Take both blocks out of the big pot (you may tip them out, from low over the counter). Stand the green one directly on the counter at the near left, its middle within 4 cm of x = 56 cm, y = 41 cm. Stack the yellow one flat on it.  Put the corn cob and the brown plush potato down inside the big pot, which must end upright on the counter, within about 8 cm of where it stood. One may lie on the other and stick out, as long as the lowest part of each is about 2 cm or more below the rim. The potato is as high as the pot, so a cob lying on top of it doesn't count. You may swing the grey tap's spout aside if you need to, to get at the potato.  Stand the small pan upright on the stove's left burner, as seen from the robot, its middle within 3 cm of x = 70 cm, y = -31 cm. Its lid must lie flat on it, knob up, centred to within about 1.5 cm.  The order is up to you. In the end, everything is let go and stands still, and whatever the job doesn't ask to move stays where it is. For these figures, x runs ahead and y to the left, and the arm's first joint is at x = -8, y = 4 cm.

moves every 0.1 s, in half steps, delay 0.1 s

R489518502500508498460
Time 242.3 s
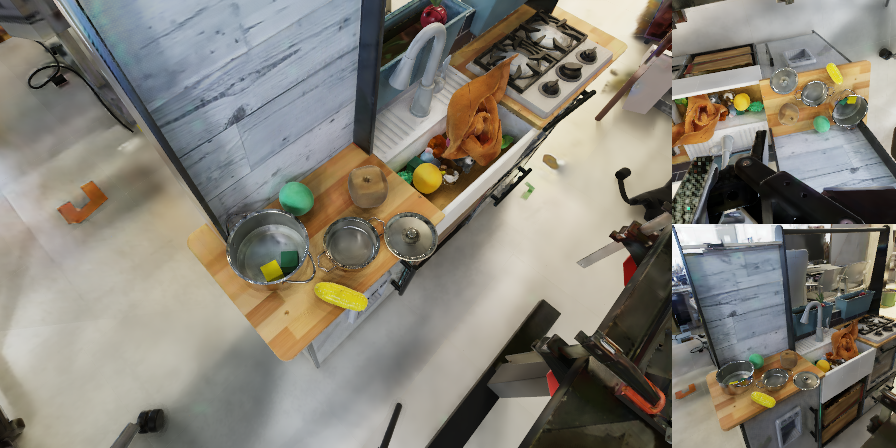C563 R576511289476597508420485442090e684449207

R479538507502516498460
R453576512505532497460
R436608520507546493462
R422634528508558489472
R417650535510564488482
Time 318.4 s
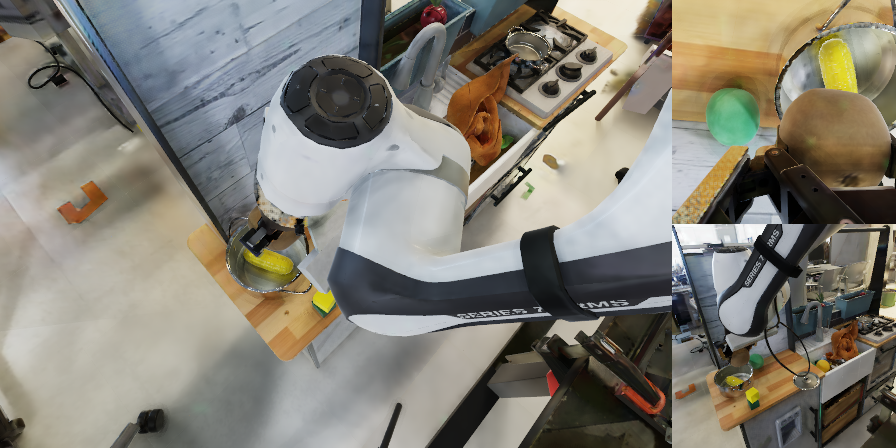C563 R473629313473595518440498420062e588514267

R468572486504482501490
R486568502504490501490
R491554507504494501490
R489538504
R489526504
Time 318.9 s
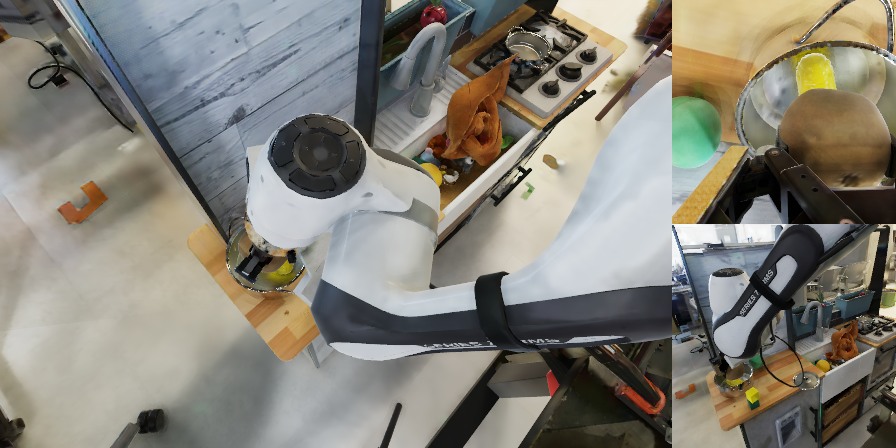C563 R469640310471594516448499415062e586527266

R489514502
R490506500
R490502498
R492500497
R492500497
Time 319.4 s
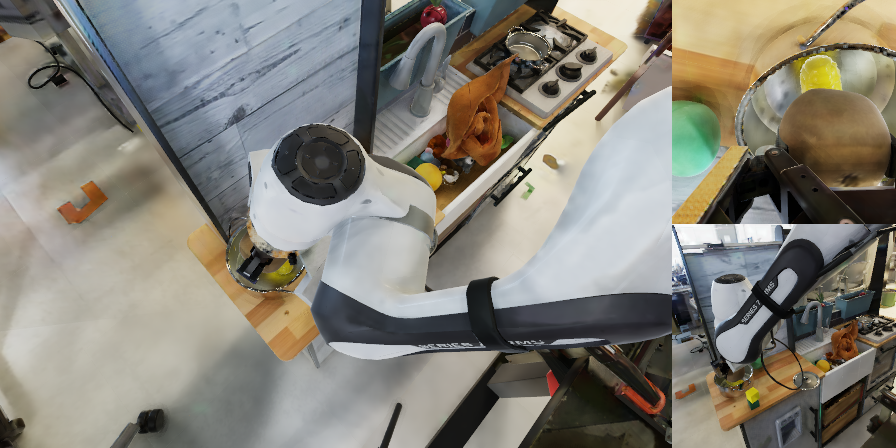C563 R468642311471594517448499415062e587531266

R495502495
R495502495
R497502495
hold
hold
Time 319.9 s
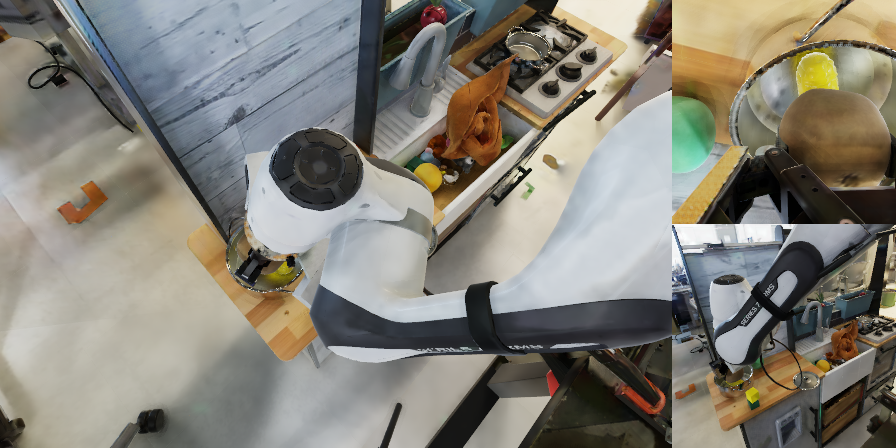C563 R467642310470594517449500414062e586531266

hold
hold
hold
hold
hold
R502500500500500500525
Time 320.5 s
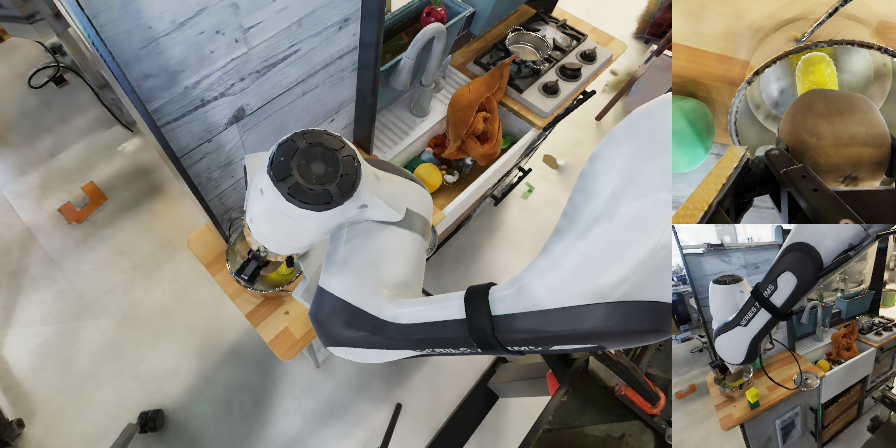C563 R467642310470594517449500414062e586532266

R502500500500500500525
R502500500500500500525
R502500500500500500517
R502500500500500500508
hold
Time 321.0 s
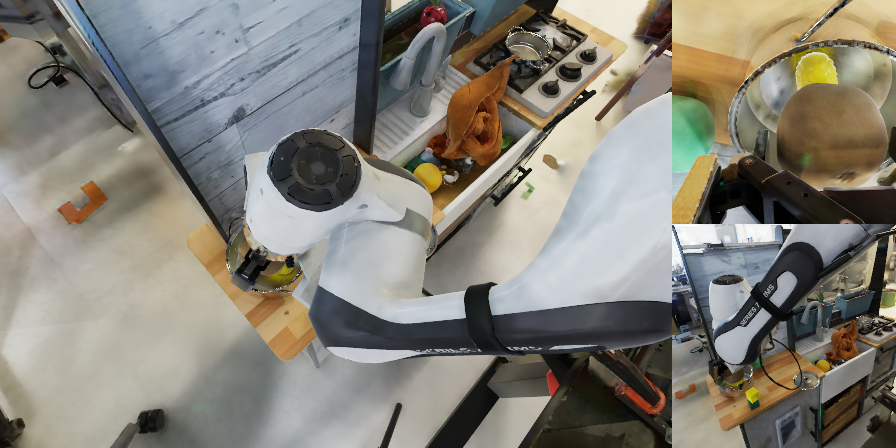C563 R467642310470594517449500414087e586531266

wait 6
R502486500
R502472500
R502444500
R502418500
R508392501
R514374498498504498500
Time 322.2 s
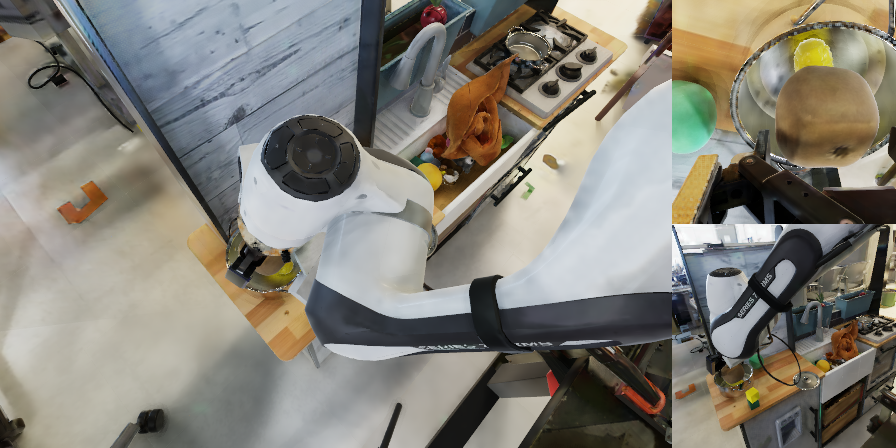C563 R466636310470594518450500414087e586527266

R564406507498516498460
R611446513498528498460
R655492522500538498460
R680520528502542500460
R688530527502544500470
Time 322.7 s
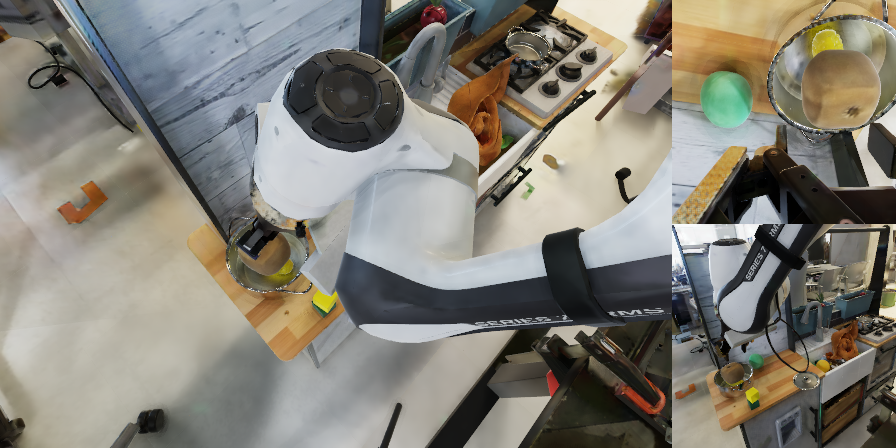C563 R476625314471593522441500420058e588508267

R685526521502546502481
R680520518502546502491
R673514519503546505500
R667512520503546505500
R661512521503546507500
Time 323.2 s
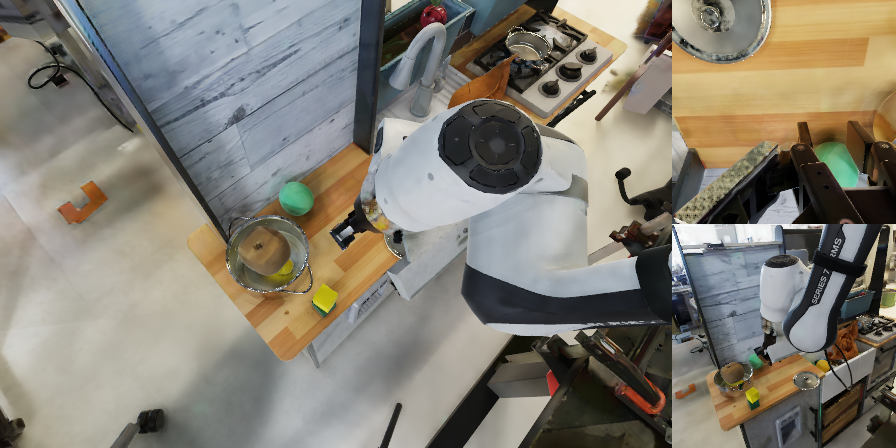C563 R510635322479593531421502439034e590497262

R637512517503542507500
R613512515503536507500
R570510508501526506500
R534510504501518506500
R508504503501512506500
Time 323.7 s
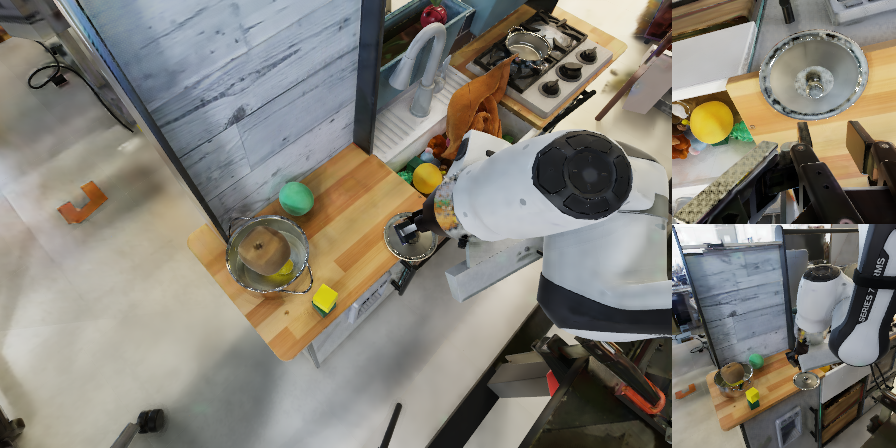C563 R531641324485593535411502454034e589494258

R495498507503508507500
R492496509503506507500
R490494509503506507500
R492494509503506507500
R492494509503506507500
R495496507503504505500
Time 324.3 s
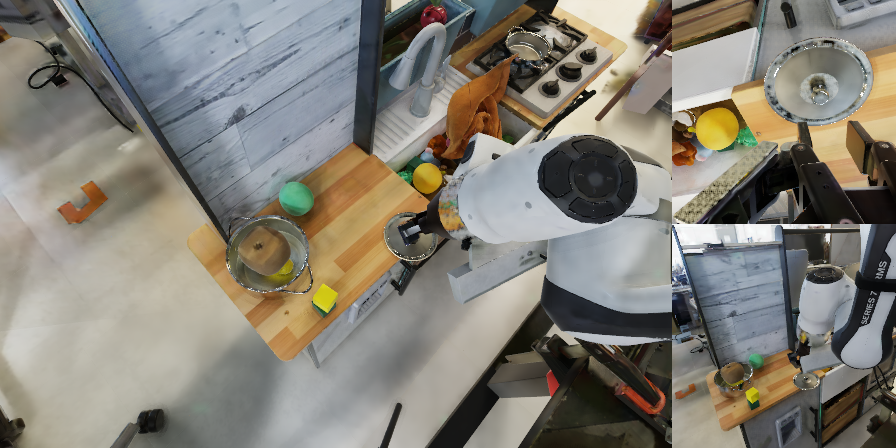C563 R531641324484592535410501456034e588495257

R497500504
hold
hold
hold
hold
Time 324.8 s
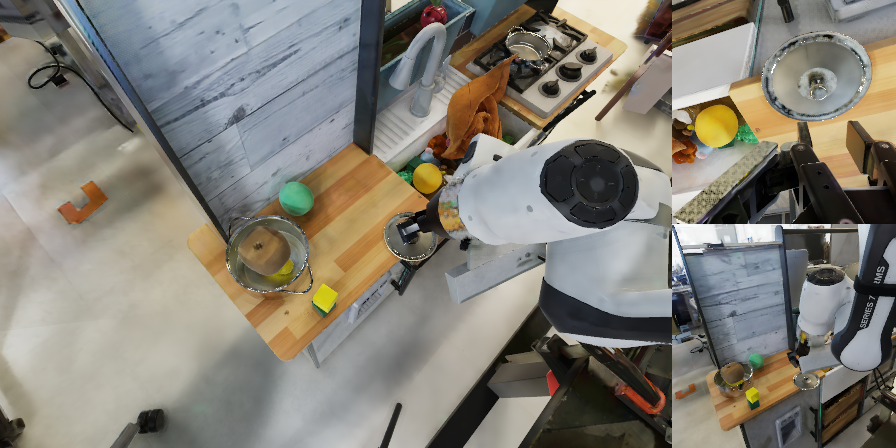C563 R531641324483592537410500457034e588496256

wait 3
R498512502
R496524501
R493538503
R489548504
R487550504
R487550504
R488544502
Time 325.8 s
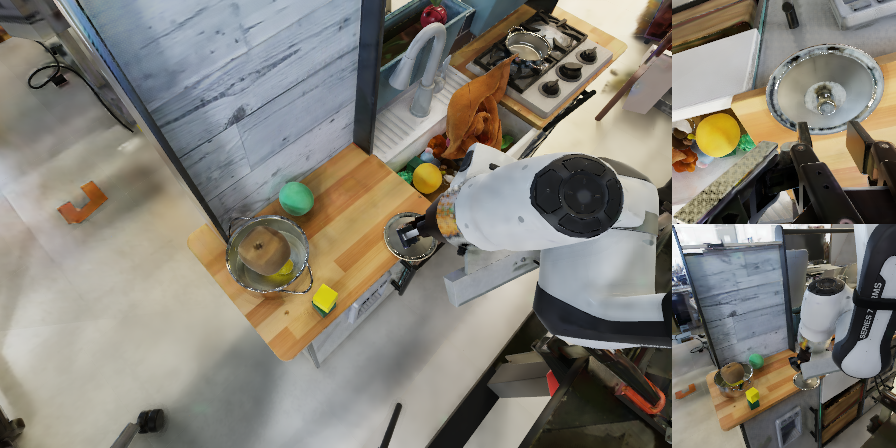C563 R532646325484592537410501457034e586500256

R488538500
R490530500
R490524498
R490518498
R488512498
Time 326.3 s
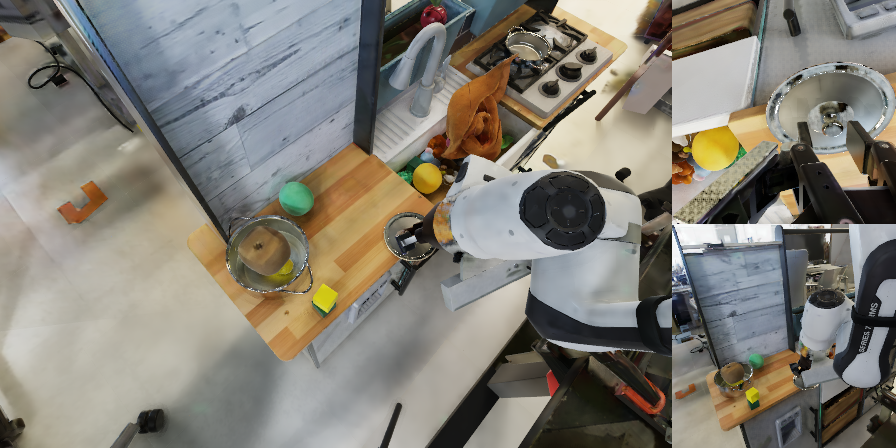C563 R532652325484592537410501457034e585505257

R488508500
R488506500
R490506498
R490506498
R492506499498500502467
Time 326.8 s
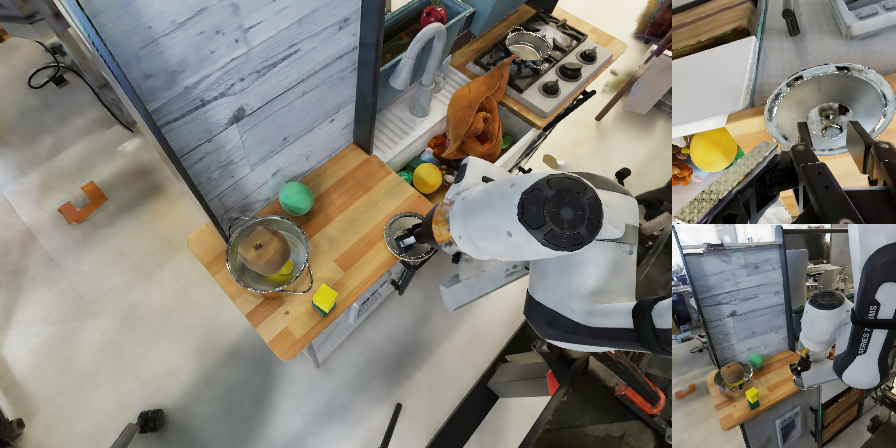C563 R532652325483591537410501457034e585506257

R494506499498500502467
R498504500498500500470
R500502502498502500480
R502502502498500500485
R502502500500500500485
